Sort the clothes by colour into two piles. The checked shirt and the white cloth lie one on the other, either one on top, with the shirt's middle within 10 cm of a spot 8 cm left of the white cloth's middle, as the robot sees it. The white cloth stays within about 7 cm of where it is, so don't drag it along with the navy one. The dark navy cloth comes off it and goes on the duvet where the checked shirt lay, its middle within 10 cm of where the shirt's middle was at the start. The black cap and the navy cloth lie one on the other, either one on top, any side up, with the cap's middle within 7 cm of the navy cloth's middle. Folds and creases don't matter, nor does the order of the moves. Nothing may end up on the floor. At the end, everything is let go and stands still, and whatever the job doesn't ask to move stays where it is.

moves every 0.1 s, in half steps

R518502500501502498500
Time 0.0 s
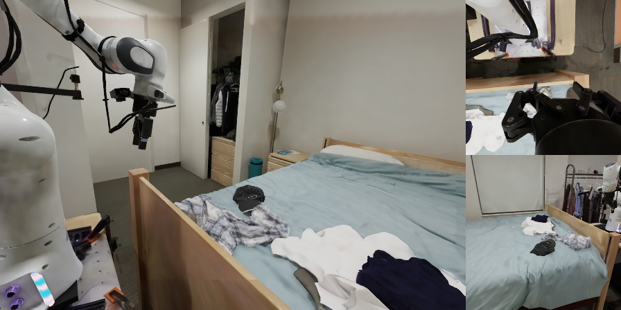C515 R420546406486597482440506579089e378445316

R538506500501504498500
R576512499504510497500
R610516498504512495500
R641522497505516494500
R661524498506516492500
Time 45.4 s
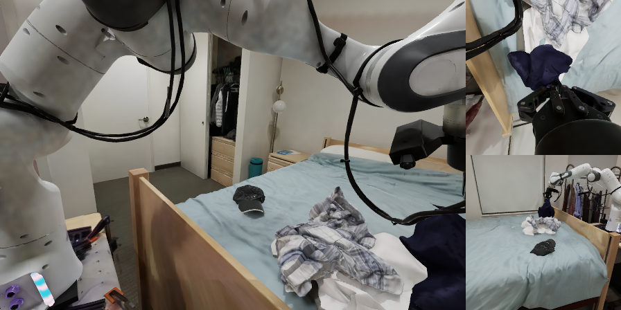C515 R603543316535593505564472572010e463471335

R443338548499506506490
R439340548499506506490
R436344549497506505490
R436348549498508504490
R441364545498508504490
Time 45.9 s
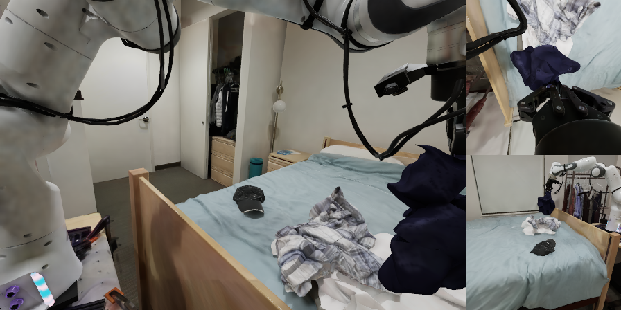C515 R597519325535594505564472572010e455462337

R443380539498508504490
R451404527498508504490
R457422519497508505490
R466442510497508505490
R471456504496508503490
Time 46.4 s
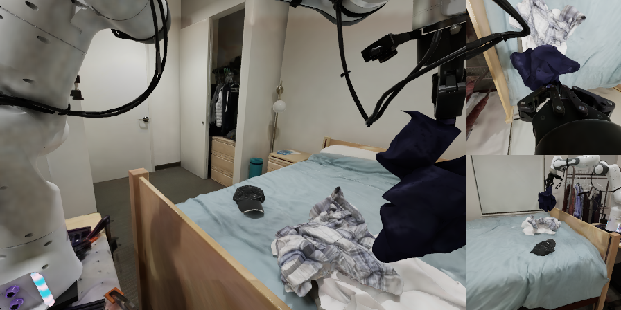C515 R593508330535594506564472572010e451458337

R476464499496508503490
R476466499496508503490
R476466499496508503490
R476466499496508503490
R479468503498506504490
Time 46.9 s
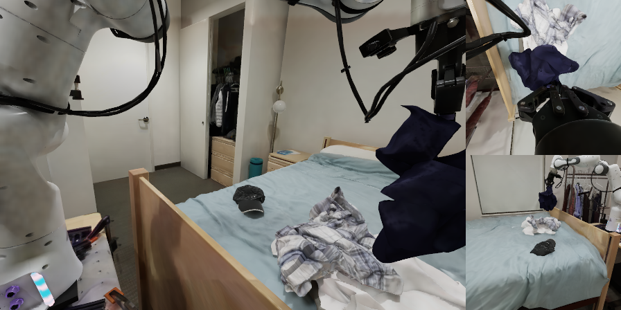C515 R591506329534594504565474571010e450458338

R483476503
R491488500
hold
R503506499
R504508500
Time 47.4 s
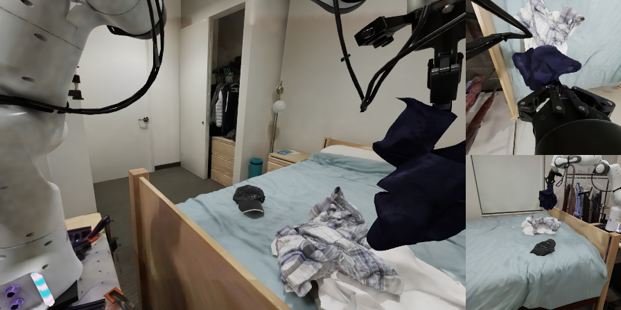C515 R589502330533594503567474570010e448457338

R504508500
R504506500
R504506500
R504504500
R504502500
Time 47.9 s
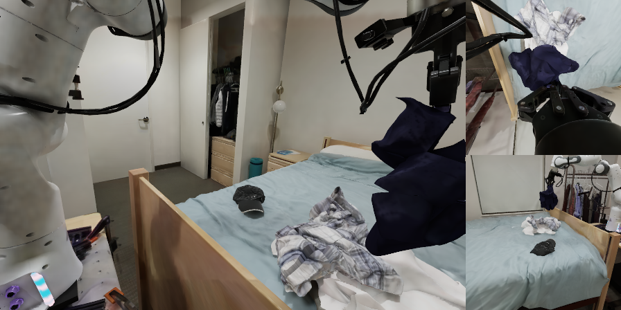C515 R589504330532595503567475570010e449457338

R504498500
R504498500
R504496500
R504496500
R504496500
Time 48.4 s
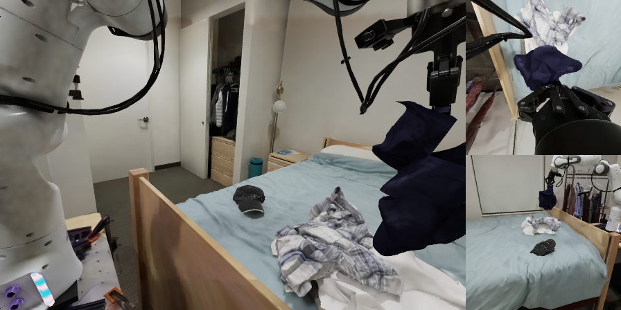C515 R589503330533594503567475570010e449457338

R504498500
hold
hold
hold
hold
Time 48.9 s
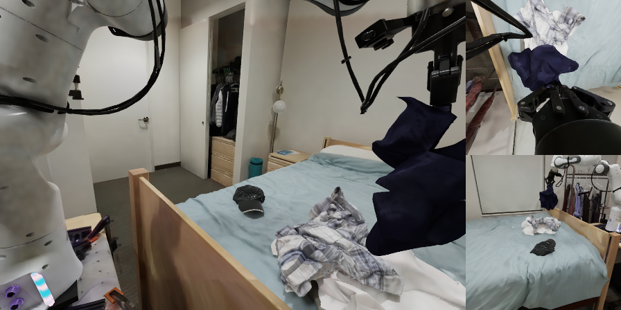C515 R589503330533594503567475570010e449457338

hold
hold
hold
hold
hold
